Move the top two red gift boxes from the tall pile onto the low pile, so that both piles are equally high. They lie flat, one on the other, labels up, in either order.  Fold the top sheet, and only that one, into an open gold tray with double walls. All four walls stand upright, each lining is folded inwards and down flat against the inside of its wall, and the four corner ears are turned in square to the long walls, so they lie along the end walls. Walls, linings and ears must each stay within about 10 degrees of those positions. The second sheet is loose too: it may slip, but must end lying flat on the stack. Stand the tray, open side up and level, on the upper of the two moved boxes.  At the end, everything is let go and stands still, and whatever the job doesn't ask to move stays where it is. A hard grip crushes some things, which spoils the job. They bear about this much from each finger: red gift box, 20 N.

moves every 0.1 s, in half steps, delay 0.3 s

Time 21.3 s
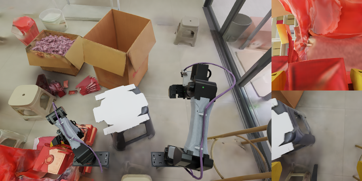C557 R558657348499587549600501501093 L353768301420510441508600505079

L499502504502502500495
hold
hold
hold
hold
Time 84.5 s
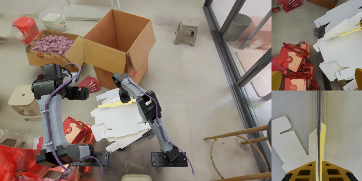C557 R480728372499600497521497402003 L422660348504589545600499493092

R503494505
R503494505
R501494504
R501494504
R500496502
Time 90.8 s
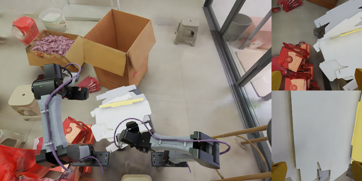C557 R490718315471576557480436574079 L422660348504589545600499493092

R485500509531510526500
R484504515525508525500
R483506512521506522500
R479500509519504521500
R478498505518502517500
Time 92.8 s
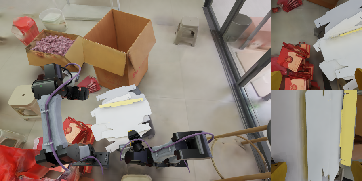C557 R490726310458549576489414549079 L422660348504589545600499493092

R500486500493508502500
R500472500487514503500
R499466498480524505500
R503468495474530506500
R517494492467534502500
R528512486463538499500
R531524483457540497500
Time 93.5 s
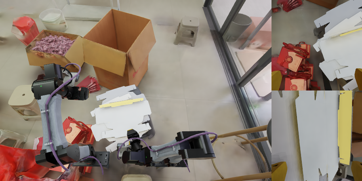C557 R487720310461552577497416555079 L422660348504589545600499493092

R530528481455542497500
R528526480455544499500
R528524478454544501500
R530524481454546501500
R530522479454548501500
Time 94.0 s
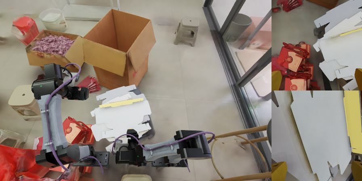C557 R487721308475565571513429569079 L422660348504589545600499493092

R529522476455548499496
R529520474455546499500
R529518474453546498500
R529516474453546498500
R528516472453546498500
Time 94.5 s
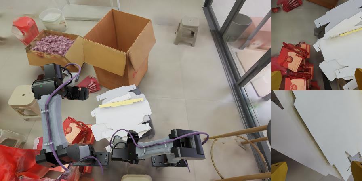C557 R487723305487579559535448578076 L422660348504589545600499493092

R526516469453546498500
R527516468453546498500
R527514468451546498500
R525512465451546498500
R524510463451546498495
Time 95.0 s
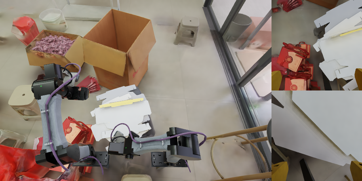C557 R488725303494590544554466577076 L422660348504589545600499493092

R524510463451544498495
R522510460451544498500
R522510462451544498500
R520510460453542498500
R517524465462532497500
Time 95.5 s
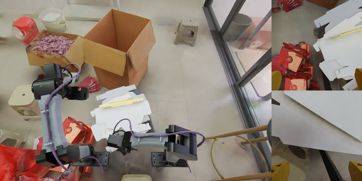C557 R489727300498597523574486566072 L422660348504589545600499493092

R516532469468522494500
R517538473475516494500
R518538478481512495500
R518534480485510494500
R515530481487508495500
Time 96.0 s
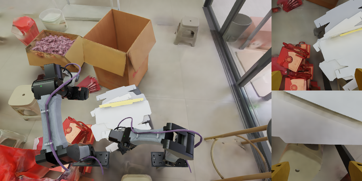C557 R489732298498600506584498554072 L422660348504589545600499493092

R515526483487508495500
R517524484487506495500
R519526482487506495500
R519526482487506495500
R521520483487506495500
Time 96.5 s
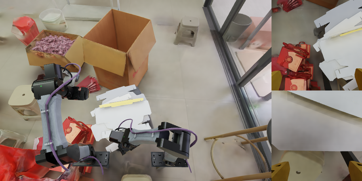C557 R489736298498600505585499552072 L422660348504589545600499493092

R518512484487506495500
R518508484487506493500
R521508483487506493500
R521508483487506493500
R521506483487506493500
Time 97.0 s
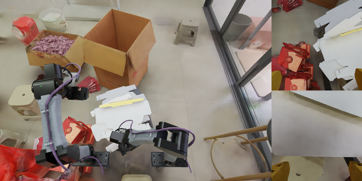C557 R489738297498600505585499552072 L422660348504589545600499493092

R520506485489506493500
R519506488492504492500
R518504492494502492500
R514502495496502493500
R511500497
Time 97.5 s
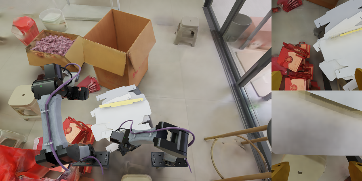C557 R490739296498600502586501551072 L422660348504589545600499493092

R507500498
hold
hold
hold
hold
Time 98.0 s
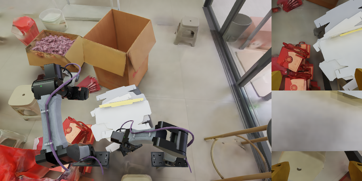C557 R492740295501600499587500550072 L422660348504589545600499493092

hold
R490498514
R485498525
R478498538501502502500
R468492546503502505500
R461490548502502507500
R461490548503502505500
R465492549503502505500
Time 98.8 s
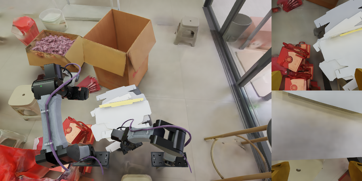C557 R492741299503600498589498546072 L422660348504589545600499493092

R467492549503502505500
R469492550503502505500
R466490553503502505500
R461490558507502506500
R455488565508502508500
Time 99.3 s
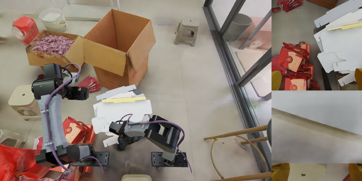C557 R488741305503600497591498541072 L422660348504589545600499493092

R455490565510502509500
R464492559509502506500
R474494547507498504500
R478494540507498504500
R480492530509496504500
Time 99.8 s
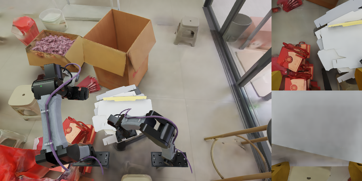C557 R484740314502600496594499535072 L422660348504589545600499493092

R481492526509498506500
R483474518511498507500
R486456513511498507500
R488428515511494507500
R486400521512492509500
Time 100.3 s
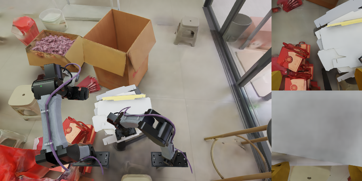C557 R483740315503600494594499534072 L422660348504589545600499493092

R486404546515478514500
R494422566515464516495
R504448582515452514493
R505460586517442515495
R496460588518436519500
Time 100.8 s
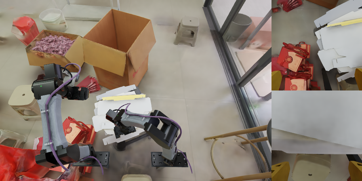C557 R482730319499600497592502539070 L422660348504589545600499493092

R490458590519432521500
R484456595521432524495
R480458594520430526495
R477462593518430527495
R477466593518430527500
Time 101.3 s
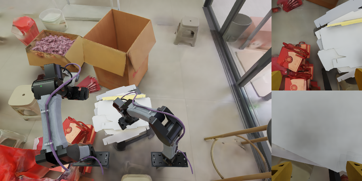C557 R487727332495600500579504561065 L422660348504589545600499493092

R477472593518430525500
R479472592518430525500
R479470590518430525495
R482468588516430525495
R481474559514446520500
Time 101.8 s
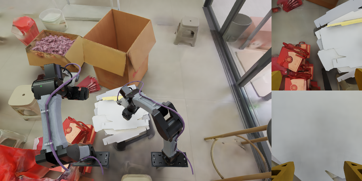C557 R489722348483599502554507584059 L422660348504589545600499493092

R483476551512448517500
R485478542510452517500
R483476549510454517500
R488480540509466515500
R487482534507470512495
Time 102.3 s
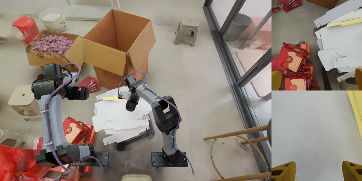C557 R489720361474596501526506596055 L422660348504589545600499493092

R487482528507472512495
R486482530507474514500
R489484528507476512500
R489484528507478512500
R487484528507478512500
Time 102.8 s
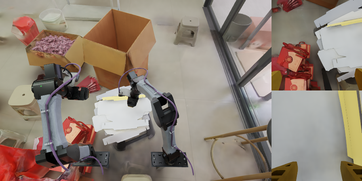C557 R489718367469595499509504599051 L422660348504589545600499493092

R487484528507478512500
R488484524505482512500
R487486517506486510500
R487488511504488509500
R487488511504490509500
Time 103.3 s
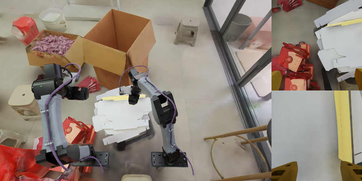C557 R489717371467594497500503600051 L422660348504589545600499493092

R486488513504492509500
R486488513504494509500
R489490512504496507500
R492494506503496505500
R495498505
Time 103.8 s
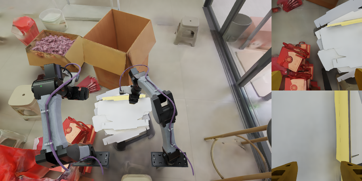C557 R488716372465594497496502600051 L422660348504589545600499493092

R497500503
hold
hold
hold
R502504476516504496500
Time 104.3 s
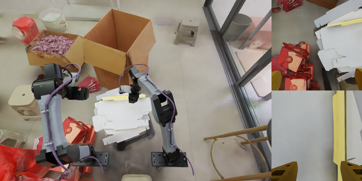C557 R487716373463593496494501600051 L422660348504589545600499493092

R505510446531508493500
R507504448531508493500
R496476458547508495504
R487468476562512499500
R499478479550514496500
R501482471551516494500
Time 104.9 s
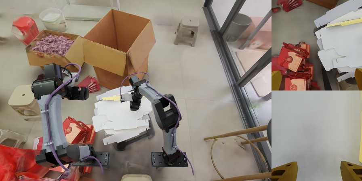C557 R489721361467594501493496600051 L422660348504589545600499493092

R500482477559518496500
R507486479549518496500
R503480472552518499506
R499474479560520501506
R506480483549520500500
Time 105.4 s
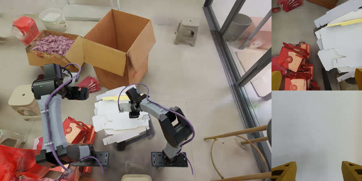C557 R490722349472594521493476597054 L422660348504589545600499493092

R504476474553520501500
R504474474559524503500
R511476480551524503500
R509474473552524505506
R510470476560528507506
